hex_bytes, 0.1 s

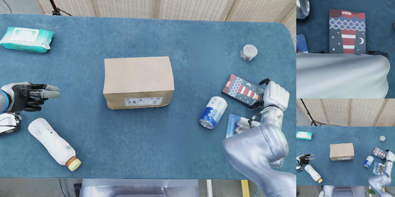R 441 721 318, -33 87 37, 50 -17 85, 94, tips -15 79 127, -23 162 129, -26 82 77, -42 82 68, -57 81 56. L -251 580 256, 92 21 32, -36 75 56, 54, tips 8 90 120, 24 136 140, 34 77 102, 40 80 69, 56 80 59. Camera 758, 4 92 38, 100 -4 0

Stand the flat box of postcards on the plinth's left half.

7E680C83B8008008000028008008008008008008008008008008008008008008008008008008008008006FE800800800800800800800800800800800800800800800
